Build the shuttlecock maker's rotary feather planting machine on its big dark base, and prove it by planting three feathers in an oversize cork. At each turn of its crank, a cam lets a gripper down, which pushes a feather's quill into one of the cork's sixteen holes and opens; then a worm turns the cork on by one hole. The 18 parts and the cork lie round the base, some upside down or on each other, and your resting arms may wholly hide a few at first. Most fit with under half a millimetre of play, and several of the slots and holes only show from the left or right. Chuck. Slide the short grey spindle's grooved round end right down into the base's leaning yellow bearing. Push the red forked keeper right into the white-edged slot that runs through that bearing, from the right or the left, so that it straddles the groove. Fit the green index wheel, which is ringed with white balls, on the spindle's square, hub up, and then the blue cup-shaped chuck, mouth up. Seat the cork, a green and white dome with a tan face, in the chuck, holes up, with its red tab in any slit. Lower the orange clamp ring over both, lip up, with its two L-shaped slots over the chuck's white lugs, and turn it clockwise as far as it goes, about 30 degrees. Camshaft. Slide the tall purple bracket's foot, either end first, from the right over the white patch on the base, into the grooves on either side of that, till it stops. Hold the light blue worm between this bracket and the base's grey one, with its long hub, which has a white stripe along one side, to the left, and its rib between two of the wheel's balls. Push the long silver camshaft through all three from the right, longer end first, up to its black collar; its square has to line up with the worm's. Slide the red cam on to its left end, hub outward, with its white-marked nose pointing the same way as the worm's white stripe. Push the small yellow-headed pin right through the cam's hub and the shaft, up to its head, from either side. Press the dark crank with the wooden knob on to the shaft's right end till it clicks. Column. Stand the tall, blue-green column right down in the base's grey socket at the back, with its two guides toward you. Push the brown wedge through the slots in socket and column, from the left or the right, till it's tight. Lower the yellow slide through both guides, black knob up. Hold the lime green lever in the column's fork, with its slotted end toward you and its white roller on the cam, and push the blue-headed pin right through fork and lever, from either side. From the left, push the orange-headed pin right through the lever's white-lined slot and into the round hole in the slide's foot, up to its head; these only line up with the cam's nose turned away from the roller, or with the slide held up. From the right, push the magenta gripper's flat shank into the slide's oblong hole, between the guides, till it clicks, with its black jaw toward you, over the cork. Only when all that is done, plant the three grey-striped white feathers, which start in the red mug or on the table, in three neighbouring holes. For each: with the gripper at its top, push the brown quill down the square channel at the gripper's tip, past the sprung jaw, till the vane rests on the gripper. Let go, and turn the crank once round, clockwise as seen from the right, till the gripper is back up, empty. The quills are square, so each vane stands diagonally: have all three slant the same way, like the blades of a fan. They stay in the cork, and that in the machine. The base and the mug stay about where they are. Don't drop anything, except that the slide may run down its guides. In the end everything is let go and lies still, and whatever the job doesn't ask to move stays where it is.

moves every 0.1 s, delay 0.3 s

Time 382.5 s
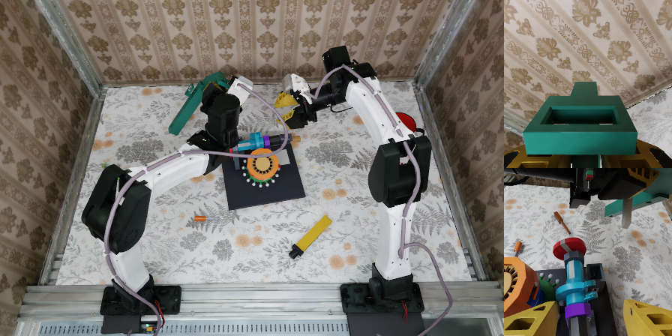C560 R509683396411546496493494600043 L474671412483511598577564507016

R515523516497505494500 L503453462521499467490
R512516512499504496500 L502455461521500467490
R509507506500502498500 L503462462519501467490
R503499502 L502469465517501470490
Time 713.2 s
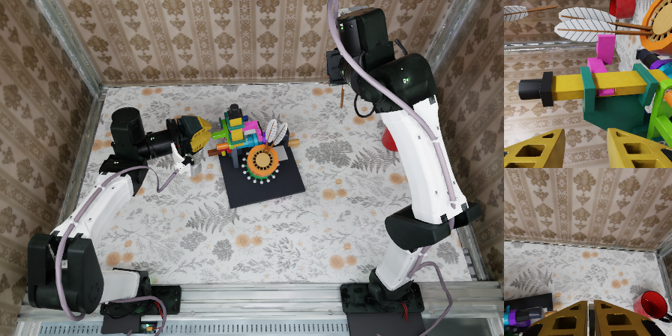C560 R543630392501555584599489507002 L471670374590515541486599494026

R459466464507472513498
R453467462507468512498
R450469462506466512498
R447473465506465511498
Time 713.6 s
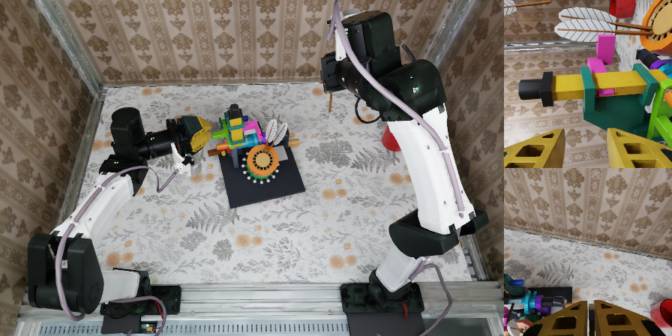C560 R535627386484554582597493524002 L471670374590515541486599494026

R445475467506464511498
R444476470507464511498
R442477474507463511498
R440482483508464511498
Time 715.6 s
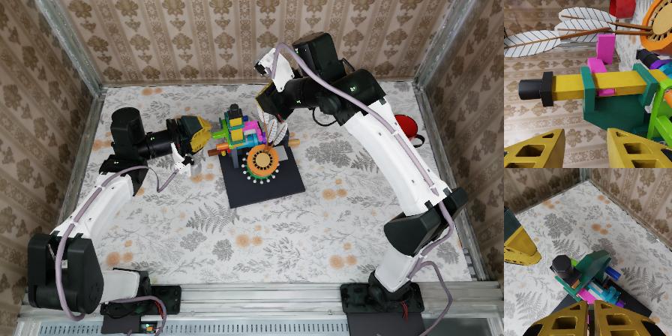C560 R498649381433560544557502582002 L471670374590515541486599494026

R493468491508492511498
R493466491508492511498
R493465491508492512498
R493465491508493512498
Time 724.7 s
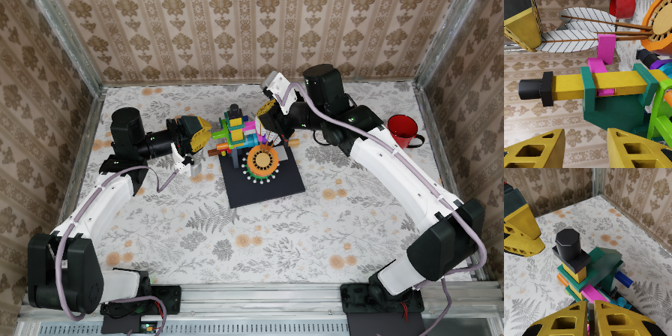C560 R497660379423547542549501587003 L471670374590515541486599494026

R505531497491502493500
R504528497492502494500
R504525498492502495500
R503521498493502495500
R503519499494501496500
R502516499495501497500
R502513499496501497500
R501510500497501498500
R501507500498501499500
R500506501
R500506500
R500506501
R500506501
R500506501
R500506500
R500506501
R501506501
R500506500
R500506500
R501506501
R500506500
R501505500
R501505501
R501505500
R501505500
R500505500
R500505500
R500505500
R500505500
R500505500
R500505500
R500504500
R500504500
R500504500
R500504500
R499502500499500500500
R498498500500499500500
R500500499499499500516
R501502498498499499516
R508495493499498500510
R514479490503498502500
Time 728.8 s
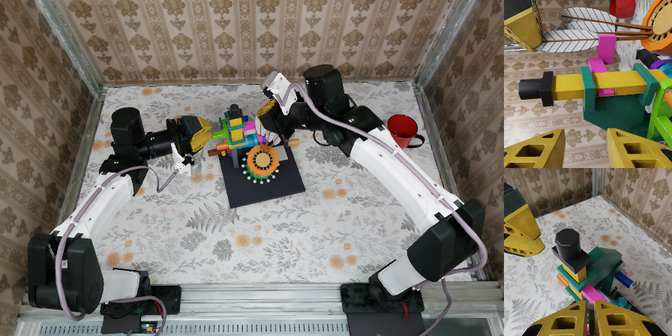C560 R498661379423548542549502587006 L471670374590515541486599494026

R523474482503496502500
R529469473503494501500
R535463470508491501513
R537456469514487502513
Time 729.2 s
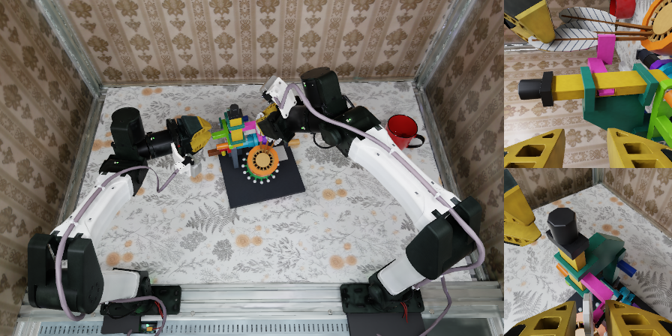C560 R499665378425553541550504586018 L471670374590515541486599494026

R534454471517486503507
R525459481520485503506
R515466489522484503506
R510472497524484502500
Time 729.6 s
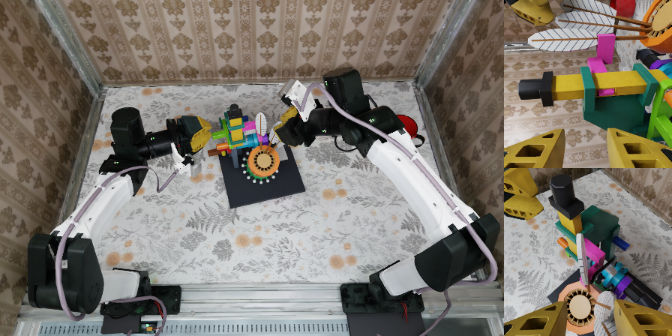C560 R511663373427557538549504587030 L471670374590515541486599494026

R510473501525484502500
R511476509530482502500
R512482517534480501500
R512490524536480500500
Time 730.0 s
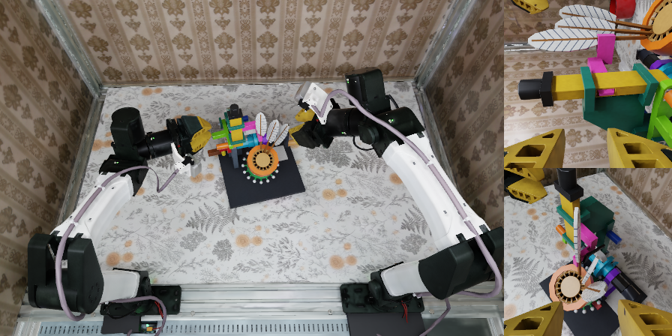C560 R518662372426556537541495591035 L471670374590515541486599494026

R509494528537479500500
R504488523533482501500
R504488523534482501500
R505489524535482501500
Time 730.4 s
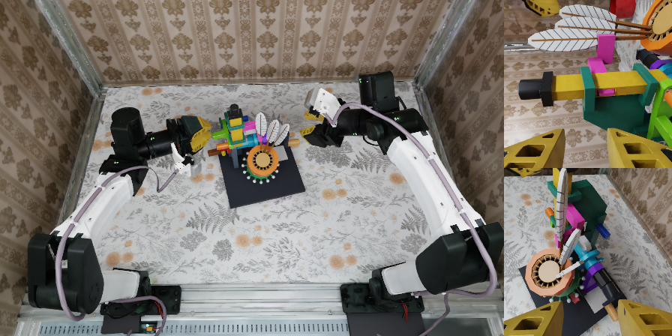C560 R524669377424553537530479593035 L471670374590515541486599494026

R506490523533484502500
R507496524532484501500
R507497523533484501500
R507495522533485501500
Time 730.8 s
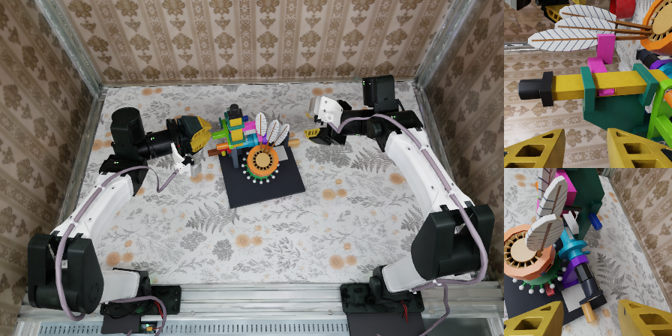C560 R527677383421550536518463591035 L471670374590515541486599494026

R508499521534485501500
R508501521534485501500
R508500520534485501500
R508503519534486501500
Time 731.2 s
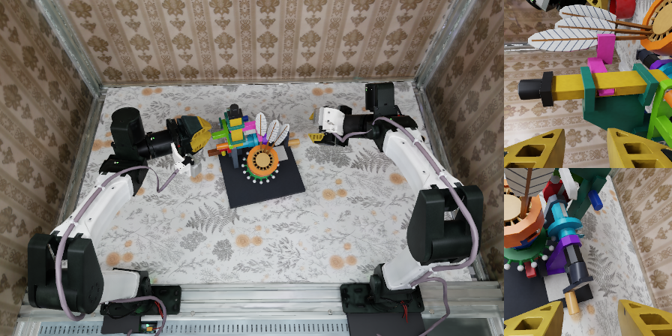C560 R531688389420548536509450586035 L471670374590515541486599494026

R508503518535486501500
R507503517534486501500
R506505515532487501500
R505507513531488500500
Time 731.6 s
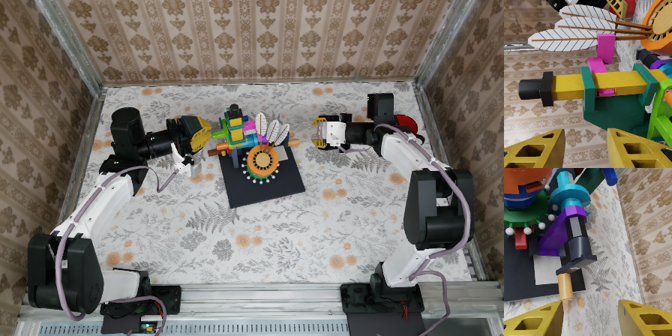C560 R535700392418544536500437578035 L471670374590515541486599494026

R504509511529488501500
R502497511526490501500
R499494511523491502500
R495490511521492502500
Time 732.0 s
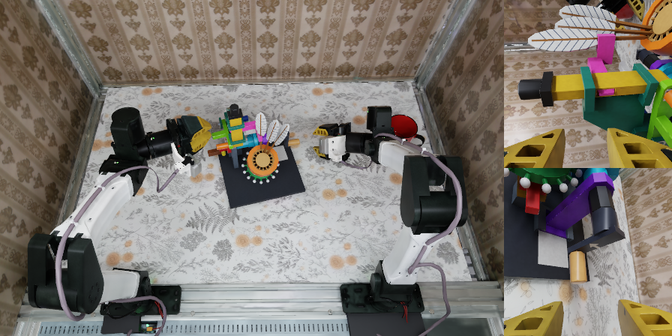C560 R537713394416542536493427568035 L471670374590515541486599494026

R493493511519493502500
R493494509516493502500
R494491509515494502500
R493486510515494503500
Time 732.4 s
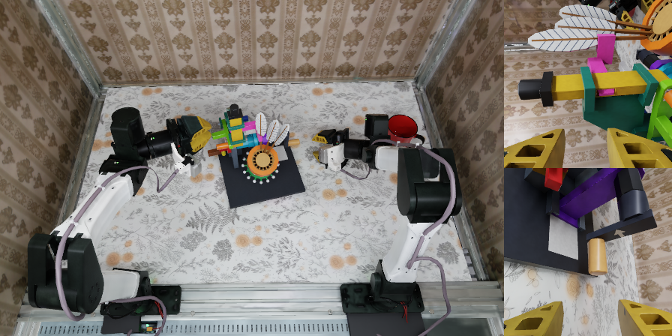C560 R538721395416540536489422561035 L471670374590515541486599494026

R491483510514494503500
R489481510513494503500
R488480510511495503500
R488480511511495503500
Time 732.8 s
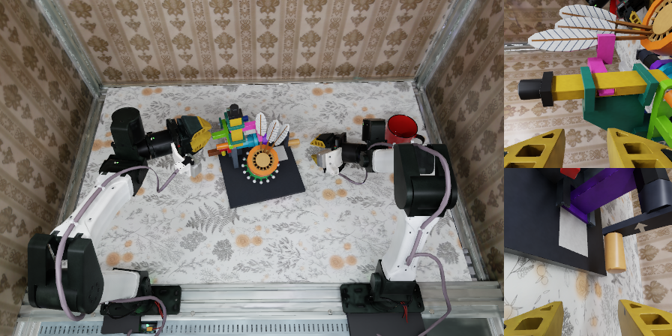C560 R537725395416540536488420559035 L471670374590515541486599494026

R489481512510496504500
R491480513510497504500
R494478513510497503500
R496477513510498503500
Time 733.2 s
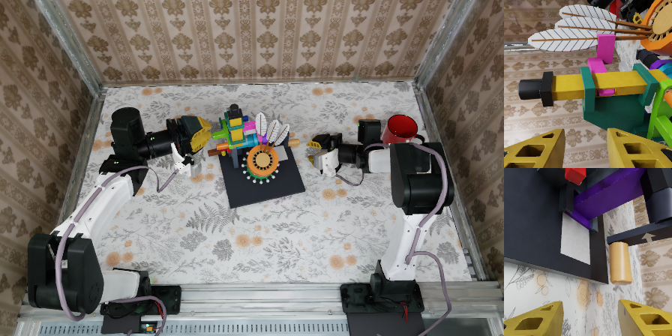C560 R534727395415539535486419558035 L471670374590515541486599494026

R497477513510498503500
R497477513510498503500
R498477513510498503500
R497478512510497503500
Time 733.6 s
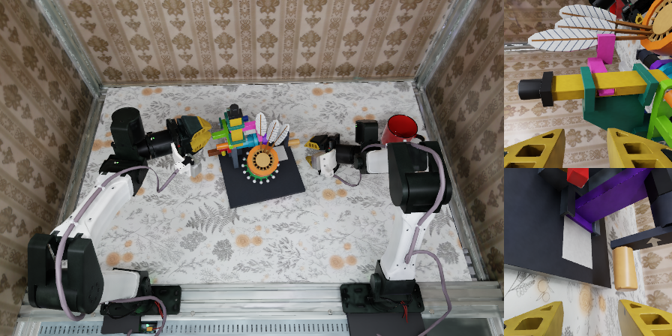C560 R533727395414539534486420558035 L471670374590515541486599494026

R498481509508497502500
R498485505506497502500
R498492500503498502500
R499495499
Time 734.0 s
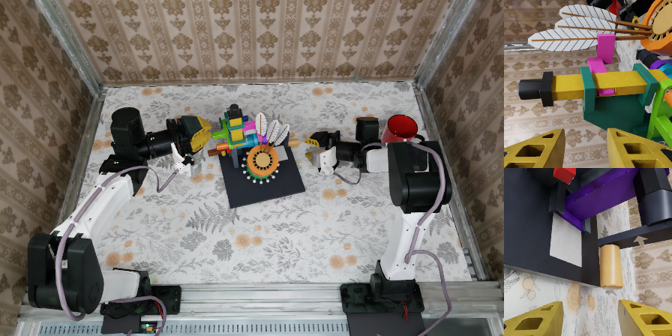C560 R533724397414536536487417554035 L471670374590515541486599494026

R500497499
hold
hold
hold
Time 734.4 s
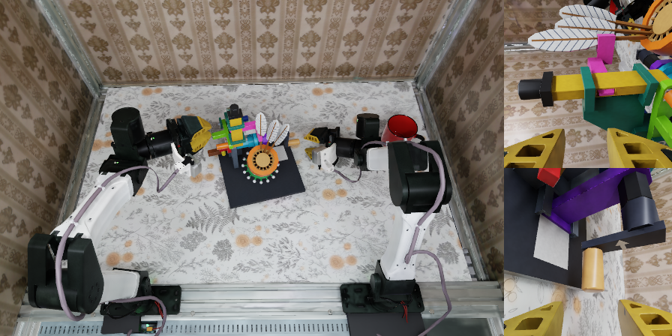C560 R532722398413533536488414550035 L471670374590515541486599494026

R493502504
R487504508501501500500
R482505510
R482508512
R490510512499504499500
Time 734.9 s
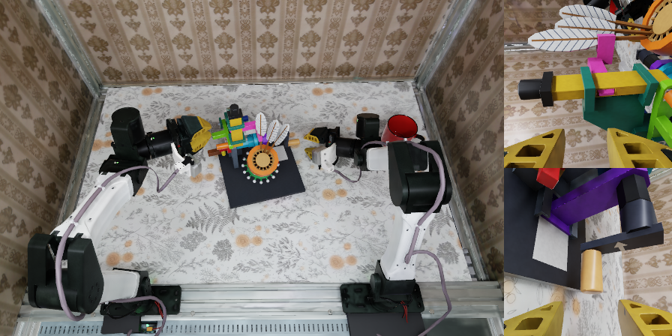C560 R532721398412533535488414550035 L471670374590515541486599494026

R494511512499505499500
R495512511499504499500
R494513510499504498500
R492513509499503498500
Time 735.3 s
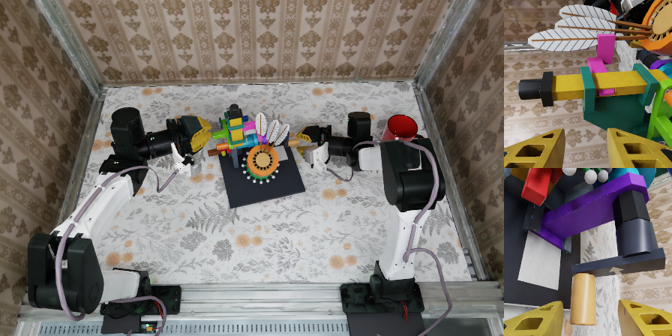C560 R526721399411530533488413548035 L471670374590515541486599494026

R492512509499503498500
R495511510499503498500
R498511508498504498500
R501511506498504498500
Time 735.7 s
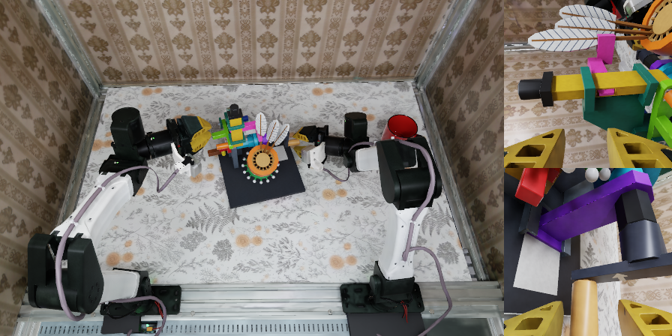C560 R524722400411530533489413548035 L471670374590515541486599494026

R502511505498504498495
R502511505498503498495
R502511505498503498494
R502511505498503497494
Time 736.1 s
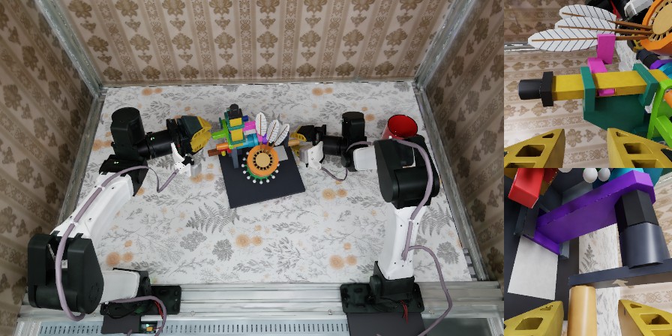C560 R523722400410530533489413548035 L471670374590515541486599494026

R501512504498503497494
R501512505498503498494
R501510504498503498494
R501507503499502498494
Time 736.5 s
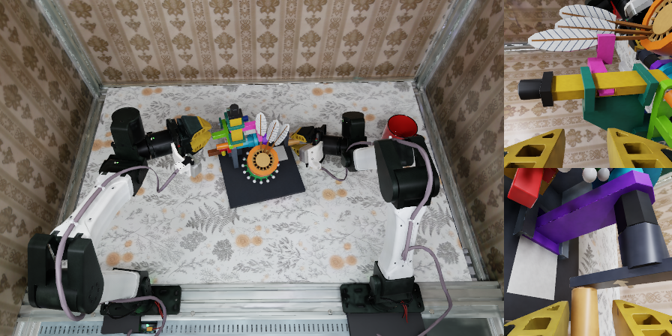C560 R523722401410530533489413548027 L471670374590515541486599494026

R500502502500502499494
R500502501500501499494
R500502500500501499494
R500502500499500500495
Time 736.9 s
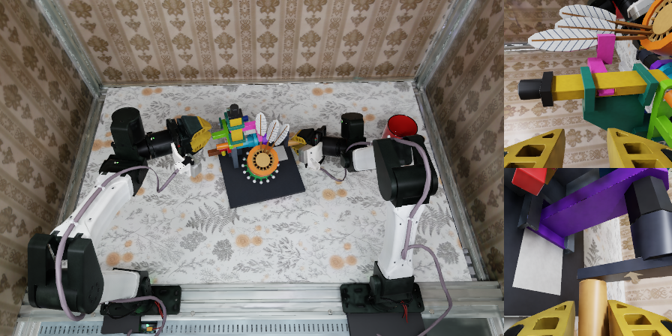C560 R523724402412531535488414549019 L471670374590515541486599494026

R500502499499500500495
R500502499499500500507
hold
hold
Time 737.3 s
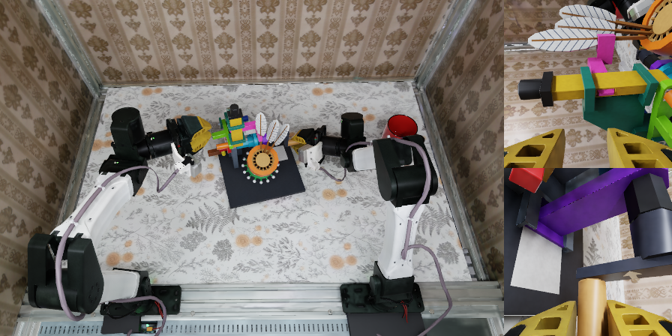C560 R523724402412531535488413549018 L471670374590515541486599494026

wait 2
R500502497
R500503494498498500500
R502501492
R503500490499499500500
R504499490
R504499487
R505498484
R505497482
R506497481
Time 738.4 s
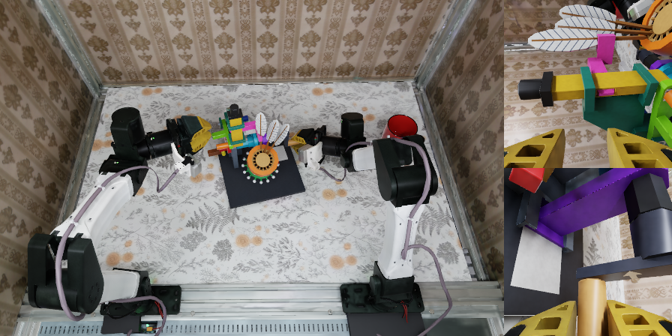C560 R523724402412531535488413549018 L471670374590515541486599494026

R506496481
R505495482
R505494482
R505493482498499500500
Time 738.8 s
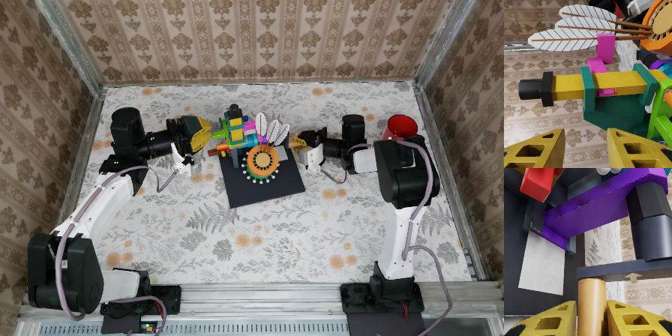C560 R523724400412532535489413549018 L471670374590515541486599494026

R505493483
R505491484
R505490484
R505490484
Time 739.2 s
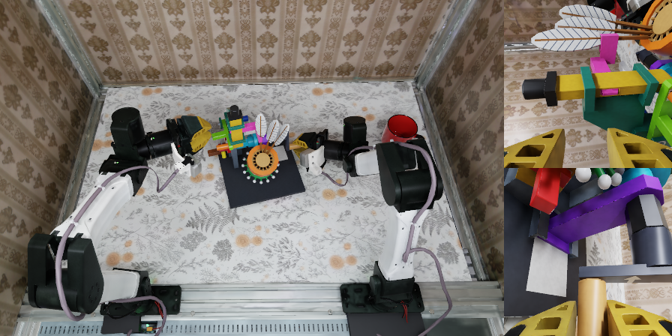C560 R524723397412532535489414549018 L471670374590515541486599494026

R505488485
R505487486
R505486486
R505485487
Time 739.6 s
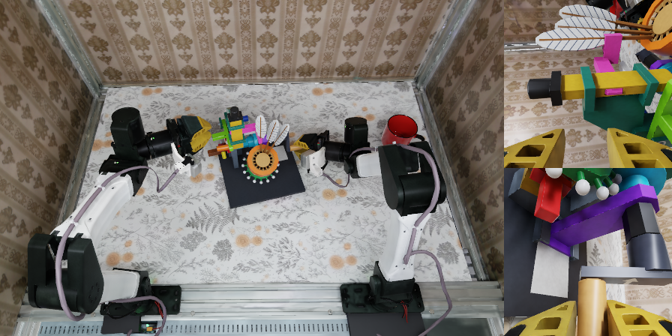C560 R524722395412532535488414550018 L471670374590515541486599494026

R504483488
R503481489
R503483490
R503481491502498501500
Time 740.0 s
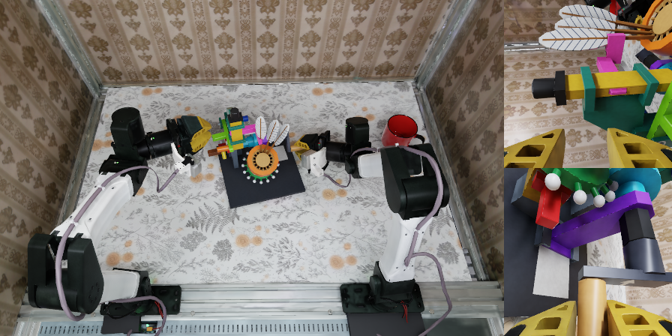C560 R525721394413533535488415551018 L471670374590515541486599494026

R503479492503498501500
R503477492504498501500
R503478493504498501500
R503477495505498502500
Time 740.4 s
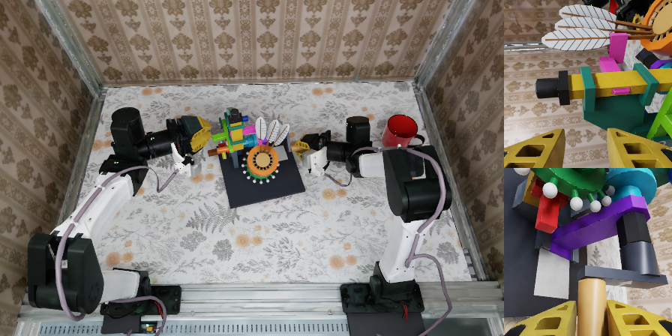C560 R525719393413534535488416553018 L471670374590515541486599494026

R503476496505498502500
R502474497506498502500
R502473497506498502500
R502472498506498502500
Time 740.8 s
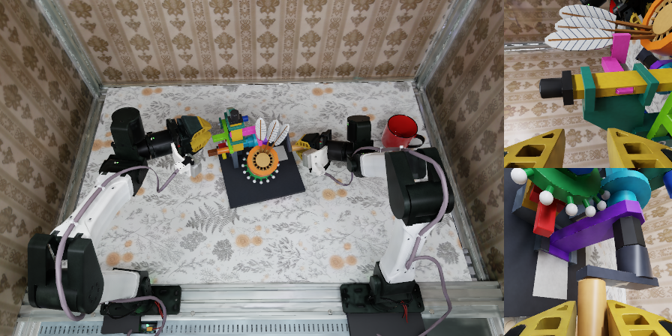C560 R525718393413535534488416553018 L471670374590515541486599494026

R502471500506498501500
R502472500506498501500
R502473500506498502500
R502475501507499502500
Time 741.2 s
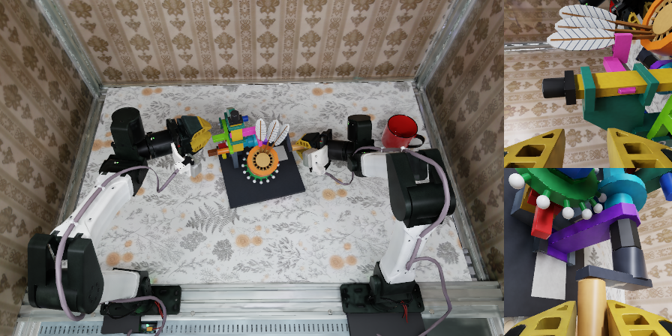C560 R525717392413535534488416554018 L471670374590515541486599494026

R502475501507499502500
R502475501507499502500
R502475501507499502500
R501478500507498502500
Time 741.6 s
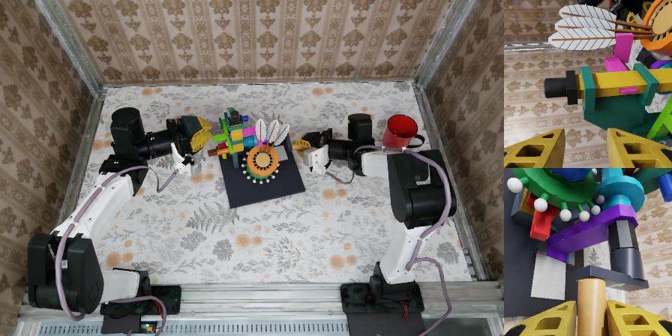C560 R525716392413535534487417554018 L471670374590515541486599494026

R500484501506498501500
R499491501504498501500
R499496500502498501500
R500498499
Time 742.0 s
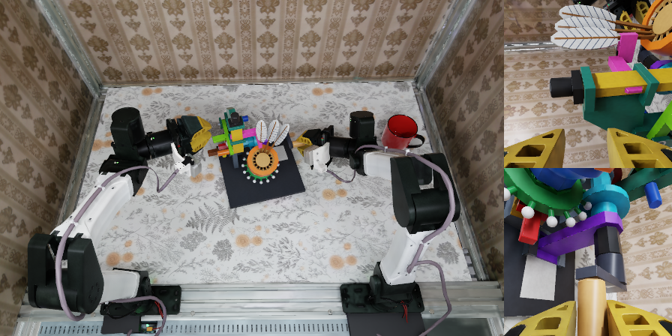C560 R525711392413534535488415551018 L471670374590515541486599494026

R500498500
hold
hold
hold
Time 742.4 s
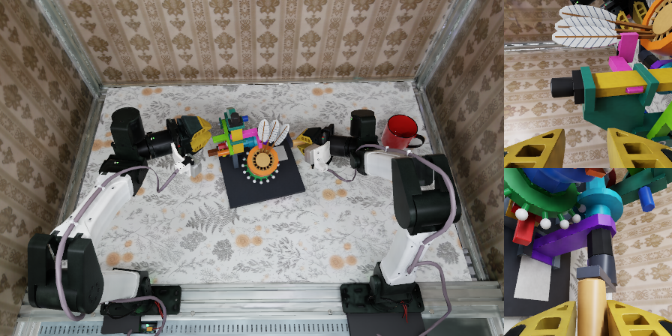C560 R525710392412533535488414549018 L471670374590515541486599494026

R499502499
R499502499
R499502499
R499502499500500500500
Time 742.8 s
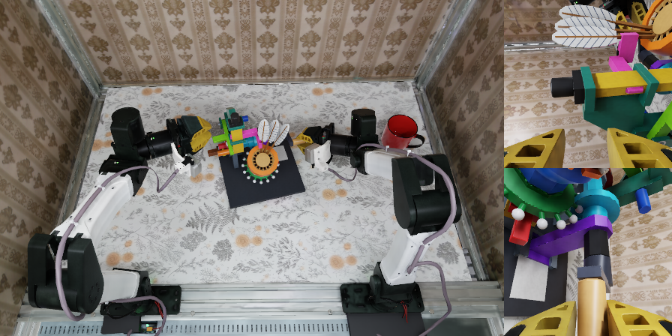C560 R525709393412532535488413548018 L471670374590515541486599494026

R499499500
R499497501
R500495501
R500493503
R499492504498501500500
R499494503
R499495503496501499500
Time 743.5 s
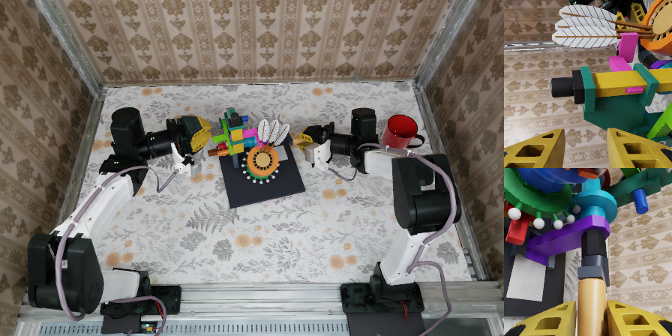C560 R525708393412531535488413547018 L471670374590515541486599494026

R499496504496501499500
R499497504496502499500
R499498505496502499500
R499499505495502499500
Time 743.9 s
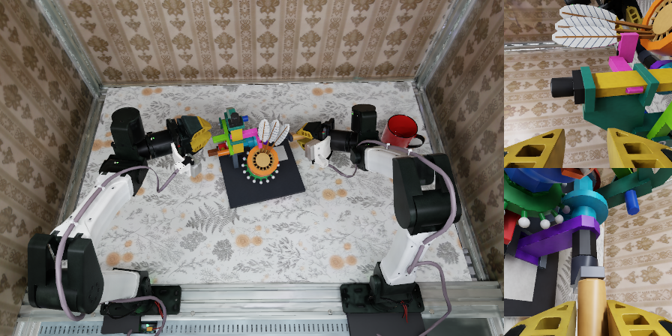C560 R525706395411530535488412546018 L471670374590515541486599494026

R499499506496502499500
R499500508496502499500
R499500509496502499500
R498500510497502499500
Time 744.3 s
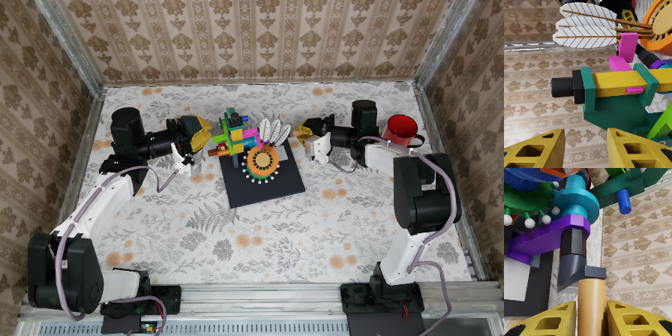C560 R525704396411530535488412546018 L471670374590515541486599494026

R498500511497502499500
R498501512497502499500
R498501513498502499500
R498502513498502499500
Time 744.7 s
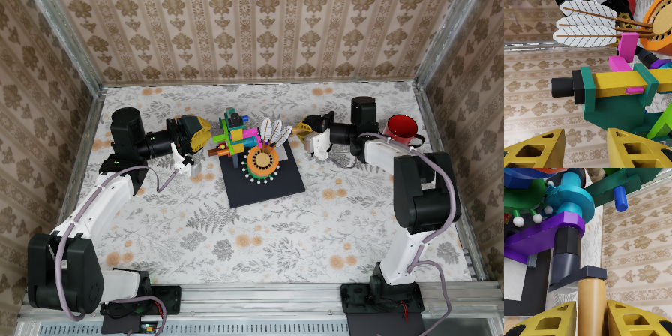C560 R524703397412531535488413547018 L471670374590515541486599494026

R498503513498503499500
R498504513498503499500
R498505514497503499500
R497506515497503499500
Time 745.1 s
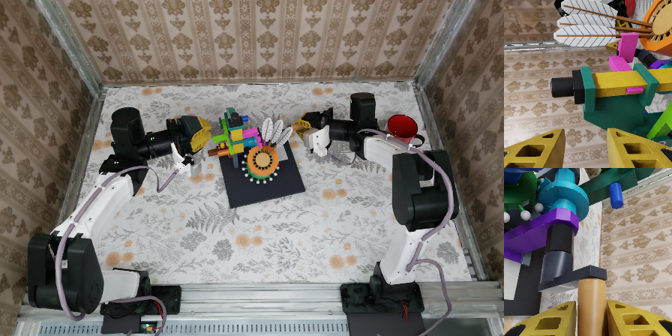C560 R524702400412531535488413547018 L471670374590515541486599494026

R497506514497503499500
R498508514496503499500
R498509514496503499500
R498509514496503499500
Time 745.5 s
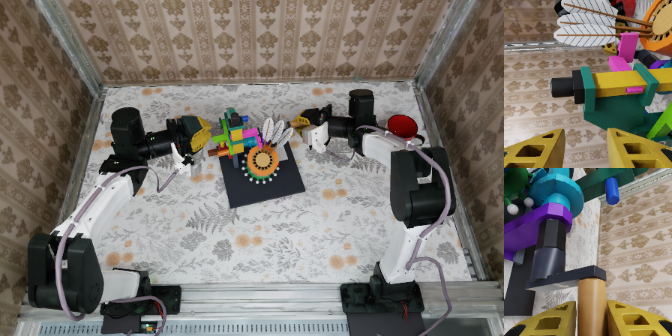C560 R523701402412531535488412547018 L471670374590515541486599494026

R498511513496503498500
R498512513496504498500
R498513513496504498500
R499514514496504498500
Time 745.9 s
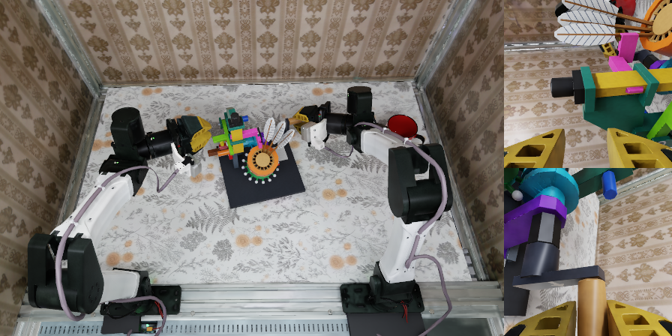C560 R523702405411531535488412546018 L471670374590515541486599494026

R499516514496504498500
R499517514496504498500
R500517512496504498500
R500518511495505498500
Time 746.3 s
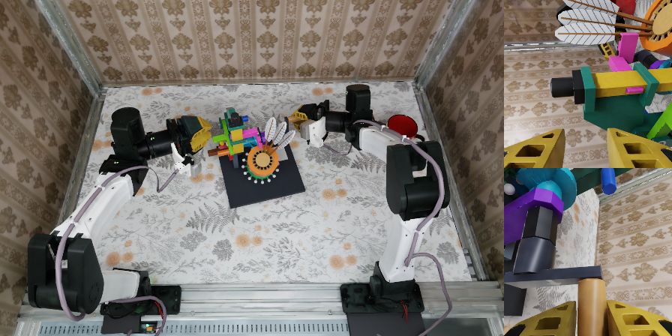C560 R522702407411531534488412546018 L471670374590515541486599494026

R501520511495505497500
R501522512494506497500
R501524512494506497500
R502526511494506496500
